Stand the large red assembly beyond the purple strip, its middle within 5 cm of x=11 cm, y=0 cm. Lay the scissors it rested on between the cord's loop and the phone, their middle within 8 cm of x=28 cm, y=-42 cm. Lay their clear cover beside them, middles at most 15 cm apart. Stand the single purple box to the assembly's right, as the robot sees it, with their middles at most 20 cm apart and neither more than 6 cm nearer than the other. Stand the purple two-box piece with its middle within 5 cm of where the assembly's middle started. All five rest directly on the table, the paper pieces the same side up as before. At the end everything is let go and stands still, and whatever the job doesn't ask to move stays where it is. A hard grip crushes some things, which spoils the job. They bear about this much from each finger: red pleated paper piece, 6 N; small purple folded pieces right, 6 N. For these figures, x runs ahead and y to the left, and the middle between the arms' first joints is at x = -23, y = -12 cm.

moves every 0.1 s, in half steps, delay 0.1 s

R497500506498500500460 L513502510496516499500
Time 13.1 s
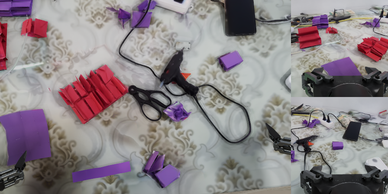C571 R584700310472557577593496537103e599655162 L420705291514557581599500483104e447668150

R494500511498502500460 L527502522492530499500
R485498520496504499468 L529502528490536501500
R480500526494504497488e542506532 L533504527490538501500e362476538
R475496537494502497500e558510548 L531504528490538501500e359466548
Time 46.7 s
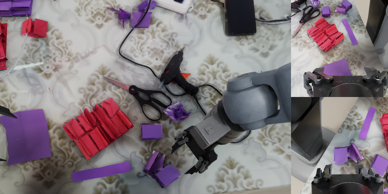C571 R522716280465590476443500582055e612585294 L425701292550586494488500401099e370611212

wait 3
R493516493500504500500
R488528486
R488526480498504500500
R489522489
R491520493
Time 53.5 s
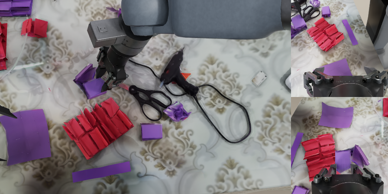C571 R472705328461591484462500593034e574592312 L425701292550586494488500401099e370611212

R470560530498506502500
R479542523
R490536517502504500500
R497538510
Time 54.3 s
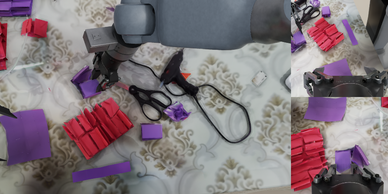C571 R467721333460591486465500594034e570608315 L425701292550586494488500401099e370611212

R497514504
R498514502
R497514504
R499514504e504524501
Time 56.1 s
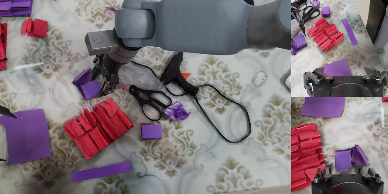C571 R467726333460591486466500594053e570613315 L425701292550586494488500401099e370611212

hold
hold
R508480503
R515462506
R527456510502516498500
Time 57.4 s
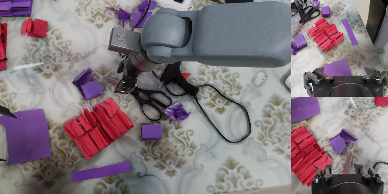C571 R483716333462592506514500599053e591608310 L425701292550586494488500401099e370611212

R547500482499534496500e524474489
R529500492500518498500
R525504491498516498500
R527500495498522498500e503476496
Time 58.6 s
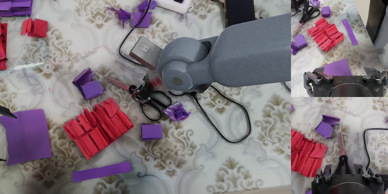C571 R496717330470594519552500585053e593595308 L425701292550586494488500401099e370611212

R512502498498508500500e482466500
R508498501
R504500499
hold
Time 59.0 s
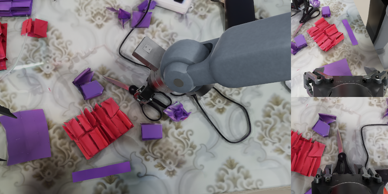C571 R498718330471594519556500583053e591591308 L425701292550586494488500401099e370611212

hold
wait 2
R496518501
R492530503500502500500
R496532503
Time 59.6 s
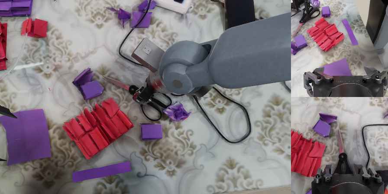C571 R497719329471594519556500583053e590592308 L425701292550586494488500401099e370611212

R495524507e475502509
R495522509e473498509
R497518508
R499516508
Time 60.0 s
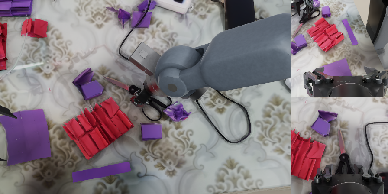C571 R496724330471594519556500583053e586594310 L425701292550586494488500401099e370611212

R497514504
R497514506
R497514506
R497514506e483500504
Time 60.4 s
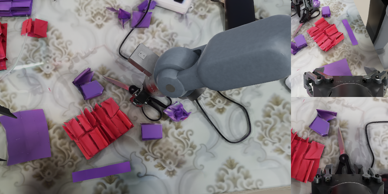C571 R495727330471594519557500582053e584595311 L425701292550586494488500401099e370611212

R497508504e486496502
R501502504
R501500504
R501500504
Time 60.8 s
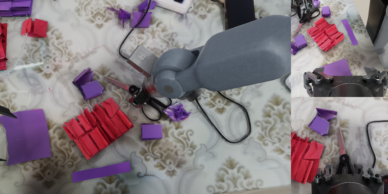C571 R495728331471594519556500583053e582595311 L425701292550586494488500401099e370611212

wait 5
R500500500500500500460
R500500500500500500460
R500500500500500500469
R500500500500500500483
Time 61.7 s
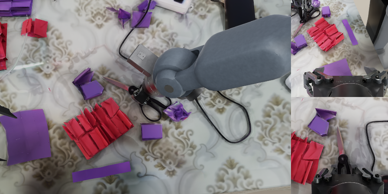C571 R495728331471594519557500582030e582595311 L425701292550586494488500401099e370611212

R500500500500500500483
R500500500500500500483
R482498512500508500490
R465498522500516500490
R459482523502514500490
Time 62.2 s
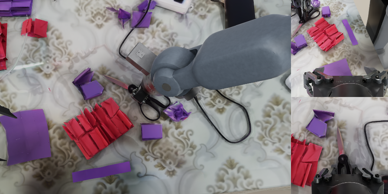C571 R494728332473594520560500580030e581595312 L425701292550586494488500401099e370611212

R463466519502512500490
R480444512
R492432503e524472489
R498456500e523484491
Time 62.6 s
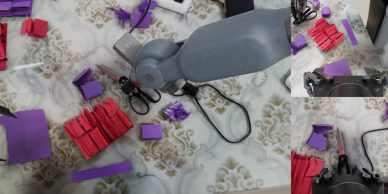C571 R489721336475594523566499575030e578594312 L425701292550586494488500401099e370611212

R497486496
R499500494
R499500496
R499500496
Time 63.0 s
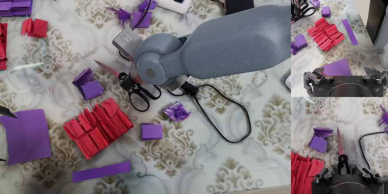C571 R489717336474594523566499576030e580592311 L425701292550586494488500401099e370611212

R499500496
R499500496
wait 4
R520484505500492500490
R539470511500486500490
R559466524500484500490
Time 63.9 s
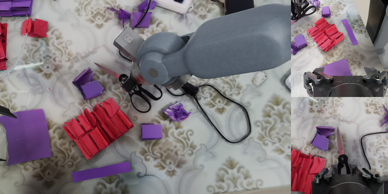C571 R490715335473594521562500578030e583590310 L425701292550586494488500401100e370611212

R566472523500482500490
R572474524500484500490e541450467
R549482514500490500490e509448477
R552484521502490498490
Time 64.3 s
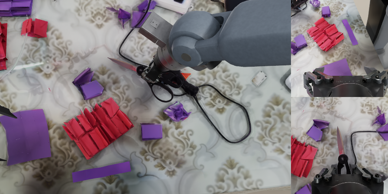C571 R502710339470594517552501585030e593583304 L425701292550586494488500401100e370611212

R562488518502484498490
R575486526500484498490
R552488521500490500490e509466479
R553490525502490500490e503464480
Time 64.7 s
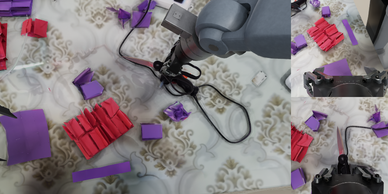C571 R513707342469594514542501591030e599578299 L425701292550586494488500401100e370611212

R564492522502484500490
R579492531502484498490
R555492523500490500490
R551494523502490500490
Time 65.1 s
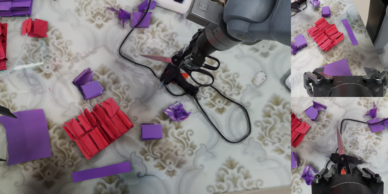C571 R525706345468594510532501595030e602574295 L425701292550586494488500401100e370611212

R563498524502486500490
R579500529500484500490
R555498525502490500490
R555502525502490498490
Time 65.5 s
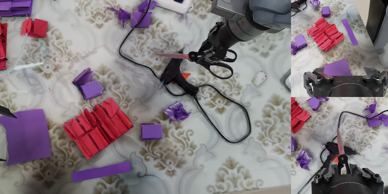C571 R537705348466594507521501598030e605574293 L425701292550586494488500401100e370611212

R562504520500484500490
R579508529500484500490
R558506522502490500490e523520493
R556512521502490498490e525524497
